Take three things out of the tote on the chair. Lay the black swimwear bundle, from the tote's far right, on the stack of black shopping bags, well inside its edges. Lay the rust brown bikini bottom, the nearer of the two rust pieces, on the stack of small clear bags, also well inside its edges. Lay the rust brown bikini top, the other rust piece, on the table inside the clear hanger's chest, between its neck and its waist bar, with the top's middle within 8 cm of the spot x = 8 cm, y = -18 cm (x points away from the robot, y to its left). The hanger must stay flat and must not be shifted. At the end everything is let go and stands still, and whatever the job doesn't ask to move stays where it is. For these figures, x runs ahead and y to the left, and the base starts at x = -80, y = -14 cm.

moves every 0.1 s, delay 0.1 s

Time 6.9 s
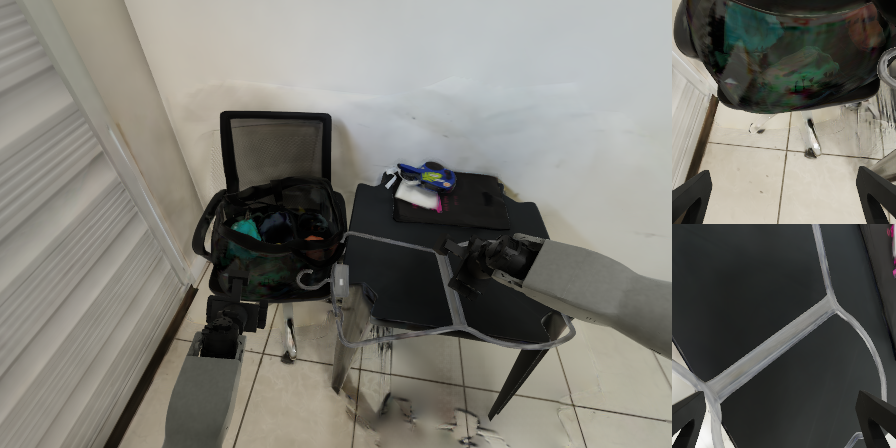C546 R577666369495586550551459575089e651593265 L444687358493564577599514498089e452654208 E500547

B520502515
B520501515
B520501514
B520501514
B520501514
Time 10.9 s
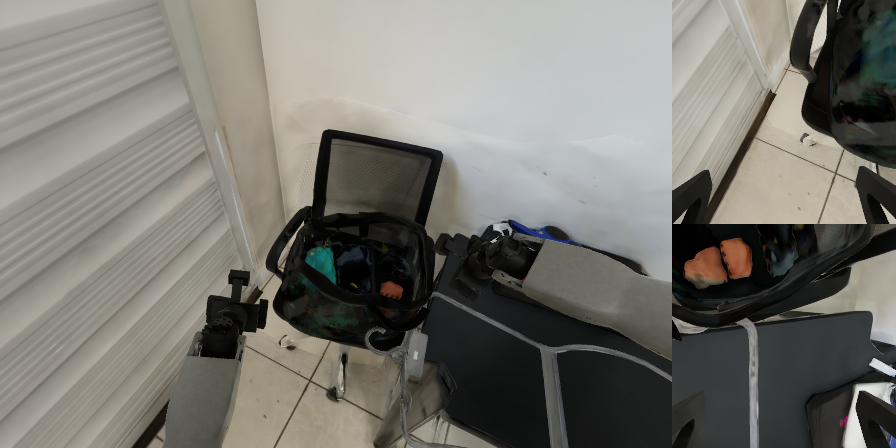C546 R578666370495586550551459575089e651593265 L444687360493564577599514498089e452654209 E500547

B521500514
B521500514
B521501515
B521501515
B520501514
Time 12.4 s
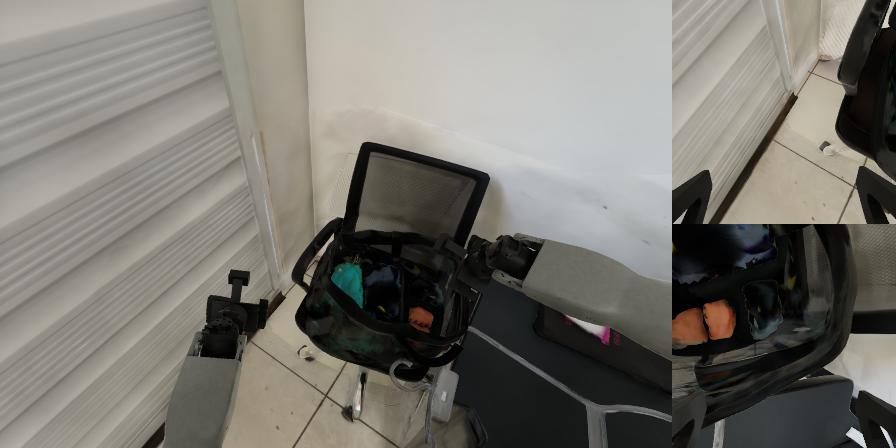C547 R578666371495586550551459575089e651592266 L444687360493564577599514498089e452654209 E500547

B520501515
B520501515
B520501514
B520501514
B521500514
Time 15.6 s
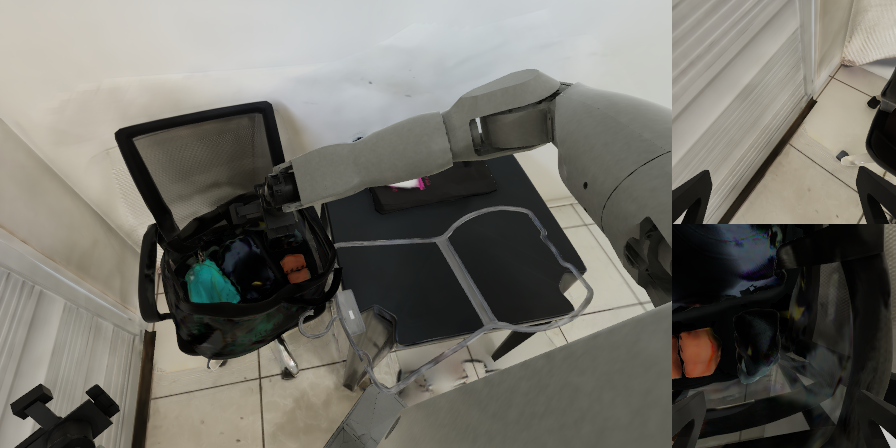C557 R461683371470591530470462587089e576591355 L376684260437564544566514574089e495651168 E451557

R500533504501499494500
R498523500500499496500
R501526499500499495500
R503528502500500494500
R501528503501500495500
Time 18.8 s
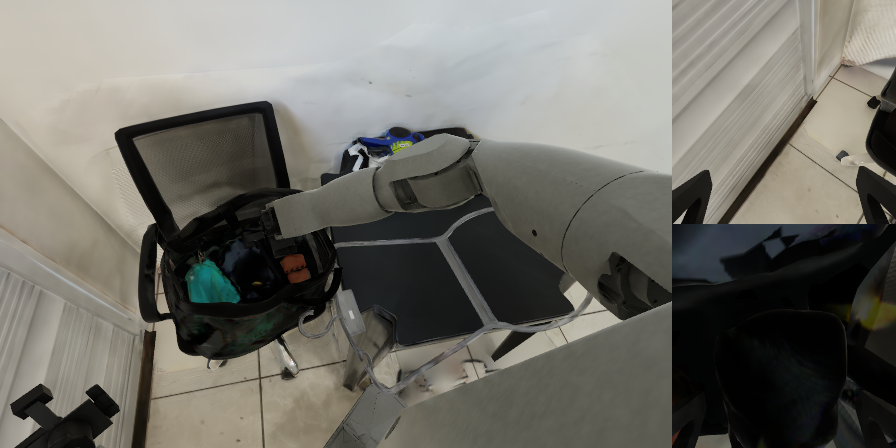C557 R460726380489594532468466588089e551610341 L376684260437564544566514574089e495651168 E451557

R498506502
R499507503
R499508502
R499505500
R500502500500500500460e500505496
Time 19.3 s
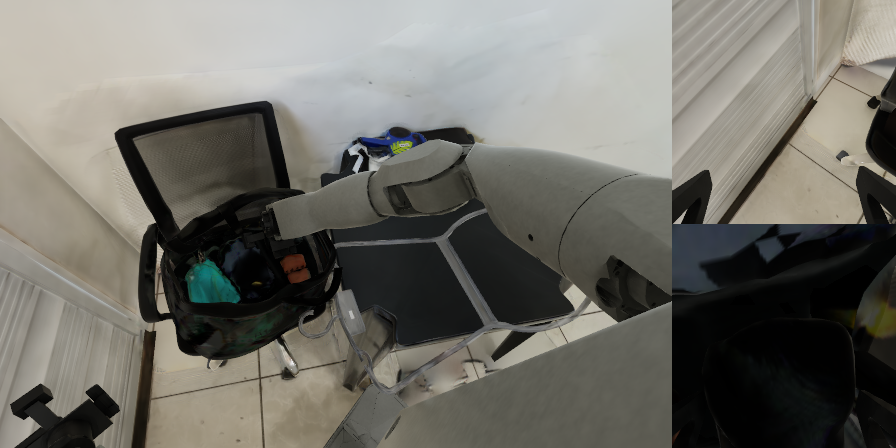C557 R460729381489594532468466589089e548612339 L376684260437564544566514574089e495651168 E451557

R500500500500500500460e502504497
R501502499500500500460
R501501500500500500460
R501500500500500500460
R501500500500500500460
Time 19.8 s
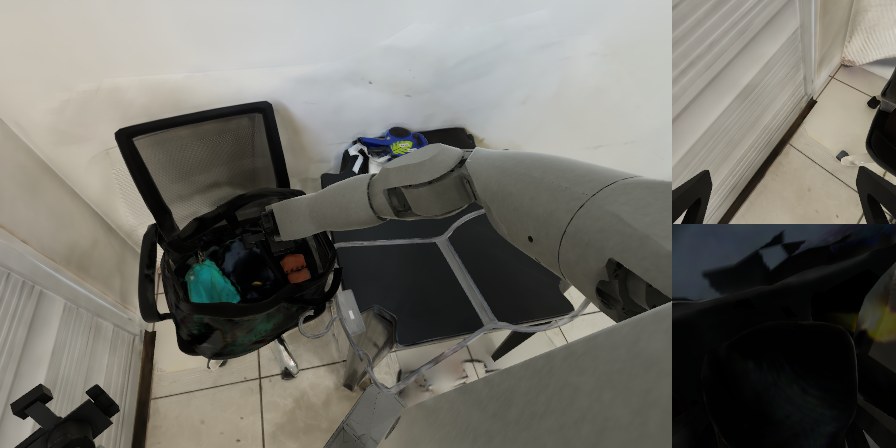C557 R459729381489594532468466588070e549613339 L376684260437564544566514574089e495651168 E451557

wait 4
R500490499
R499480497500500501490
R499468496501500503490
R501460500501502504490
R500448503502502505490
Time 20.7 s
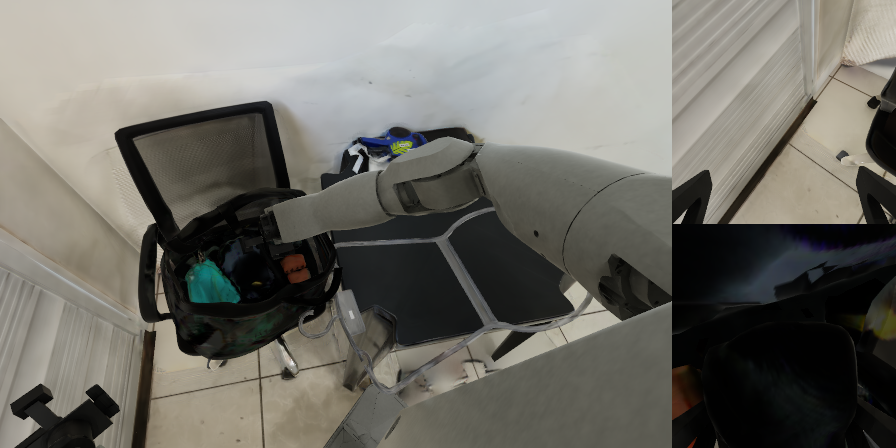C557 R460724376488594531467467589070e554611342 L376684260437564544566514574089e495651168 E451557

R499443501502501505490
R498438498501500507490
R498436497501500508490
R500436497501500509490e531468520
R501436498501500509490e530467519
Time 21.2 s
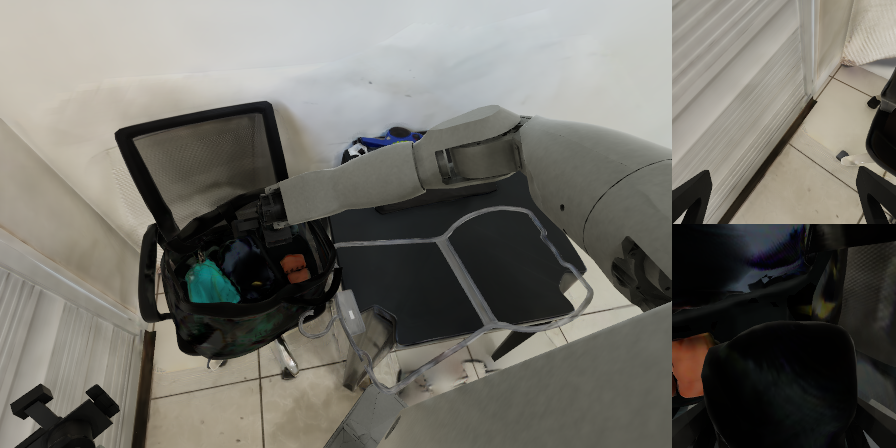C557 R459697372478593531472464589070e569601350 L376684260437564544566514574089e495651168 E451557

R505434502500500510490
R509433505500500511490
R526444512499502508490
R540454517499504505490
R543471521499505502490e542466505
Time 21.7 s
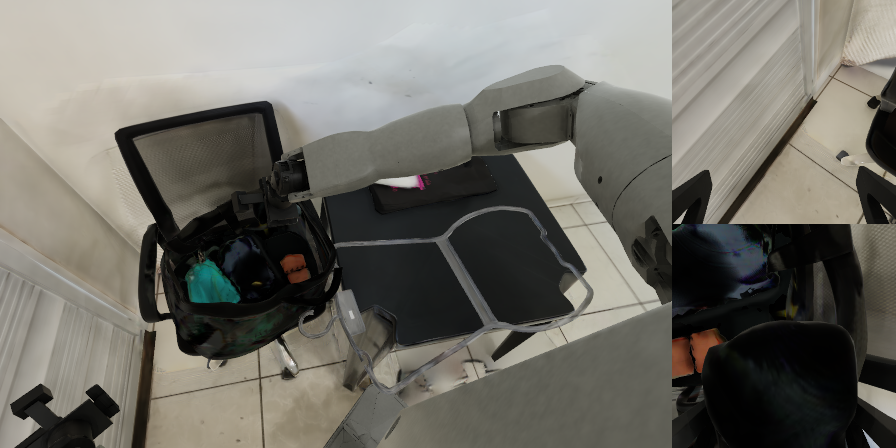C557 R465670370466590528478463590070e586588356 L376684260437564544566514574089e495651168 E451557

R540482523499505501490e534469504
R535486521498504500490
R517485515
R518489514500502500490
R524495516499503499490
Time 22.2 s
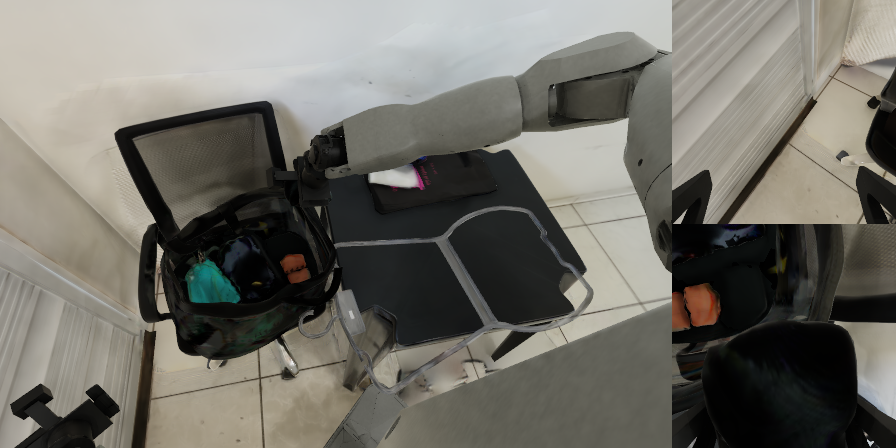C557 R483665378468591527484466593070e601577356 L376684260437564544566514574089e495651168 E451557

R531497517498504499490
R525496517500503499490
R526497517500504499490
R528499516499504498490e514485499
R533500518499505498490e516484498
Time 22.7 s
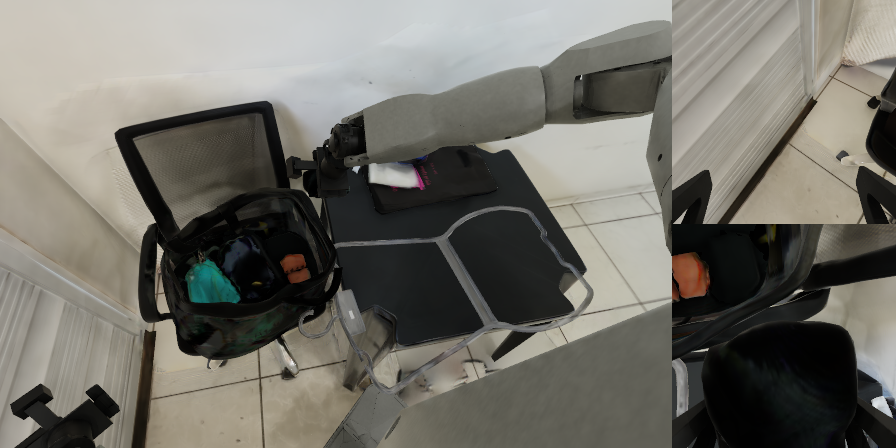C557 R494665384472592527488469594070e609573355 L376684260437564544566514574089e495651168 E451557

R523495517500504498490
R522491522501505499490
R524493522501505499490
R531499520500505498490
R524499515500504498490
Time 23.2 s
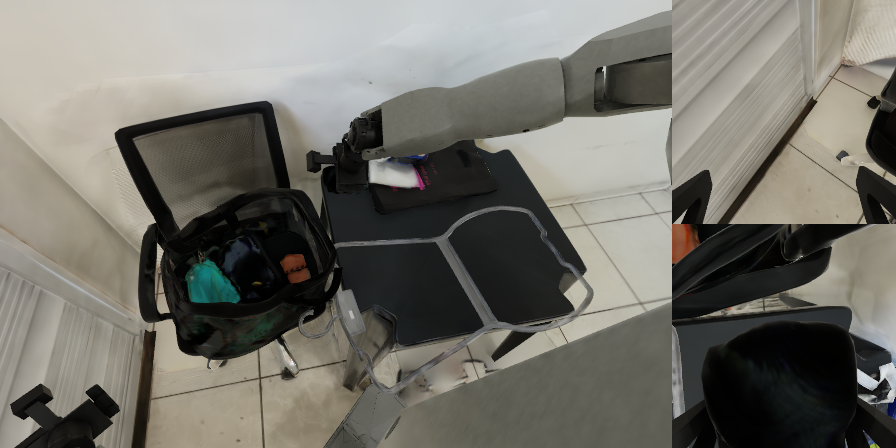C557 R507667390478594526493472596070e614568354 L376684260437564544566514574089e495651168 E451557

R526500516500505498490
R529501516500505498490
R534503517499506498490
R526501515500504498490
R527501516501504498490
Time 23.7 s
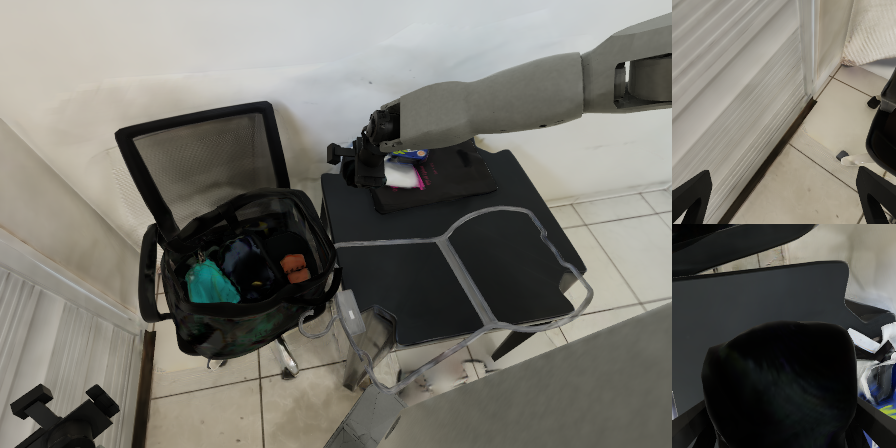C557 R521668397483595526499473596070e620565352 L376684260437564544566514574089e495651168 E451557

R528502516501505498490
R533503518501506498490
R525501515500504498490
R526501515501504498490
R528503516501505499490
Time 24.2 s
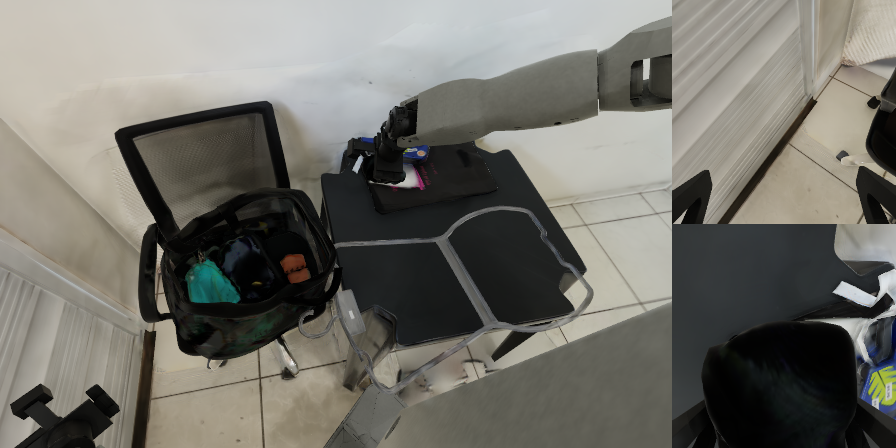C557 R534671403489596527505473596070e624563350 L376684260437564544566514574089e495651168 E451557

R533504519501506498490
R527502515501504498490
R526501515501504498490
R529503515501505498490
R533504518501505498490
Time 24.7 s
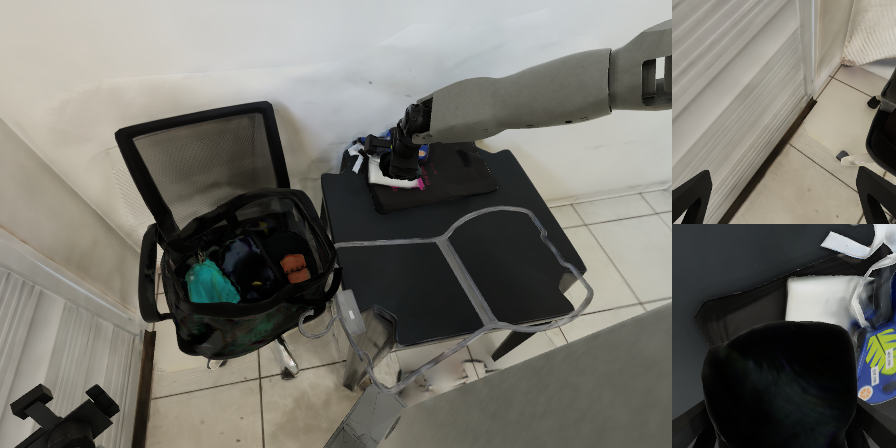C557 R546673409494596528511472596070e628562348 L376684260437564544566514574089e495651168 E451557

R526501515502504498490
R526501514501504498490
R528503515501505499490
R533504519501505499490
R526501514501504498490
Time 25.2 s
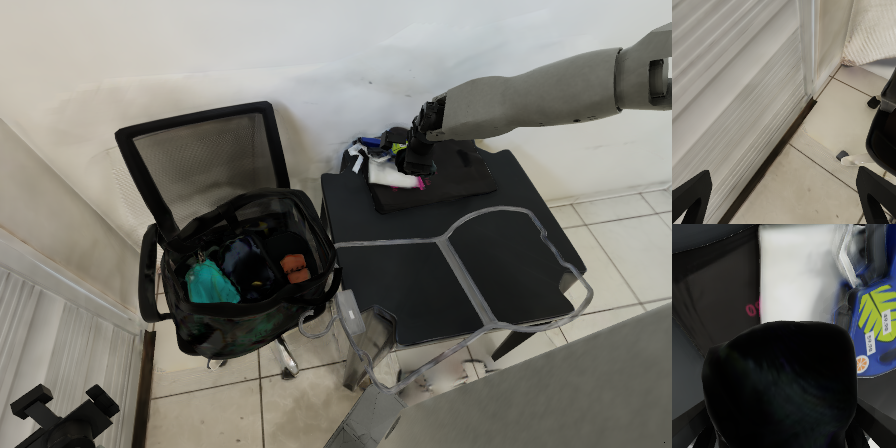C557 R558676415499596529516471594070e630561347 L376684260437564544566514574089e495651168 E451557

R527501515501504498490
R529503515501505498490
R534504519502506498490
R524501514502504498490
R525501513501503498490
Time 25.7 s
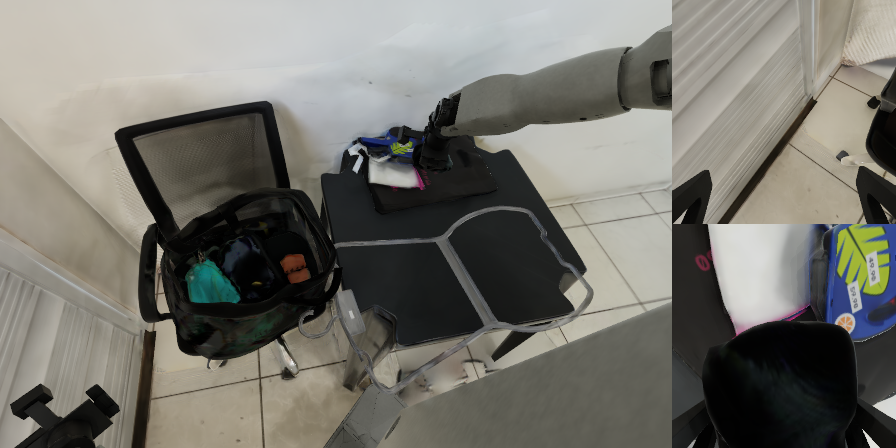C557 R572678422504595530523469592070e631560346 L376684260437564544566514574089e495651168 E451557

R530504515501504498490
R535505519501506498490
R524502514501504499490
R519506512501503499490
R518509512501502500490
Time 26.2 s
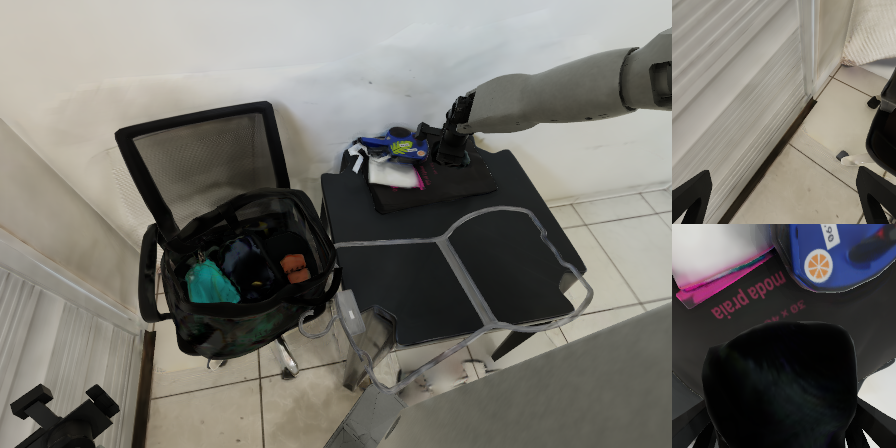C557 R586681428510595531528468591070e632560346 L376684260437564544566514574089e495651168 E451557

R522511513501503499490
R517509510501503499490
R510509506
R504510505
R502509505
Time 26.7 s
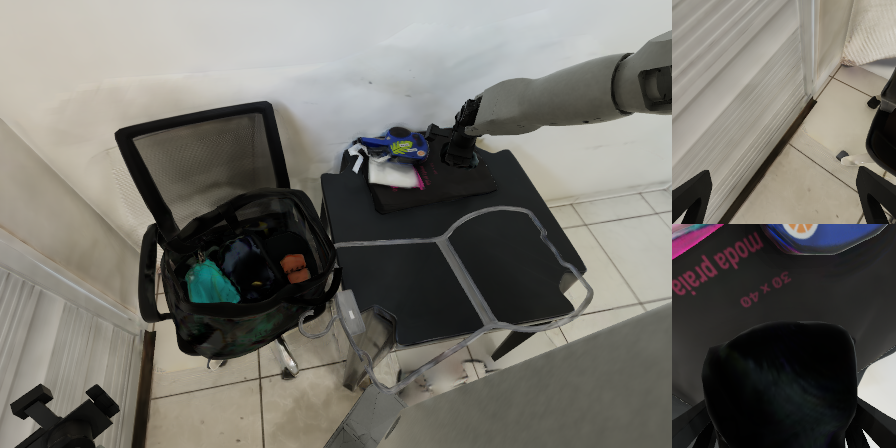C557 R595686432513594531530467589070e630562346 L376684260437564544566514574089e495651168 E451557

R501507504
R502506503
R502505504500501500490
R502505504
R502505503
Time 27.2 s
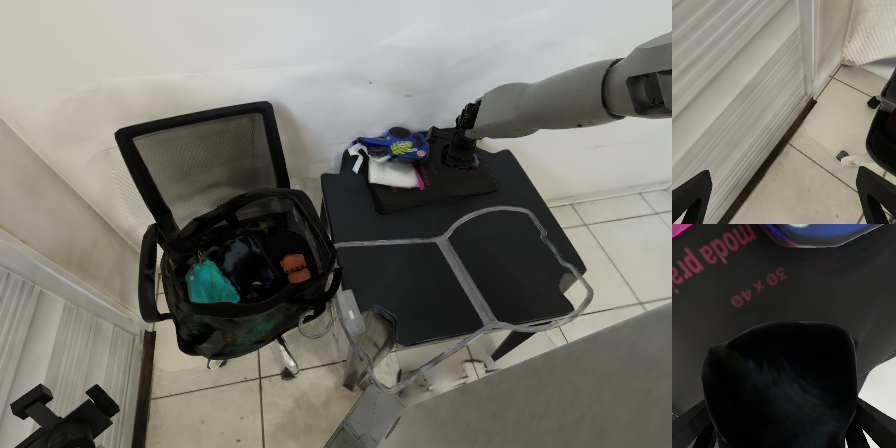C557 R597689434513594531531466589070e629564347 L376684260437564544566514574089e495651168 E451557

R500503503e500507499
R499501502e501505498
hold
R505504496
R504503498
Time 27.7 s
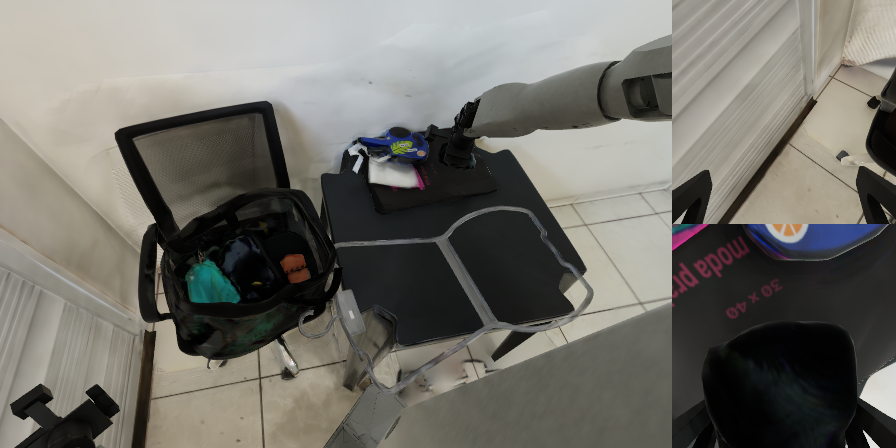C557 R596690435511594532532466589070e628566347 L376684260437564544566514574089e495651168 E451557

hold
R497497503
R497498502
hold
hold
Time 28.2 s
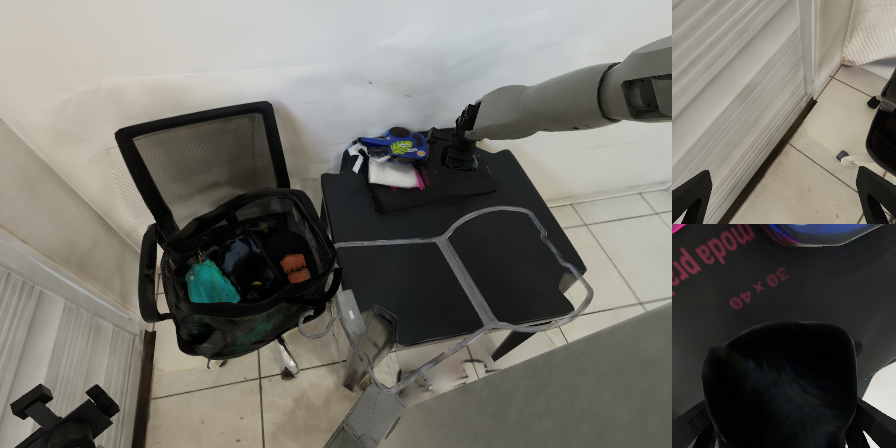C557 R597691434512594531531467589070e628567347 L376684260437564544566514574089e495651168 E451557

hold
R500508500
R500515501
R499515500
R499514498
R500511499
R503510501
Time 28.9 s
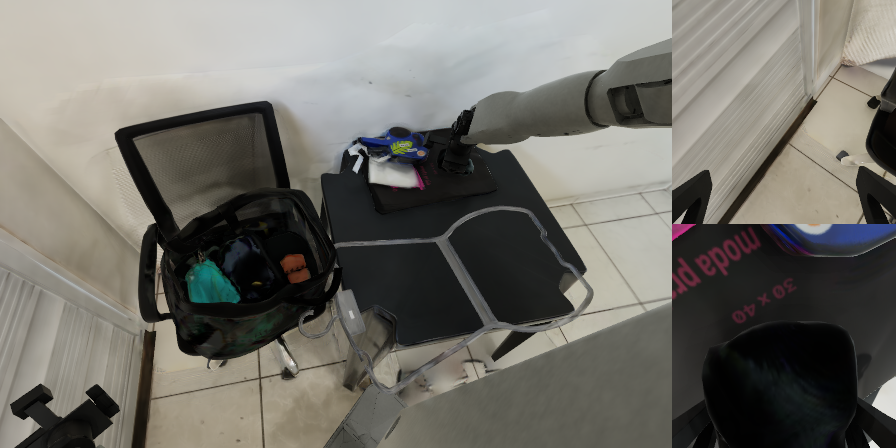C557 R596696435512594531531467589070e625570348 L376684260437564544566514574089e495651168 E451557

R502509500
R501506499
R500506499
R500507500
R501508500
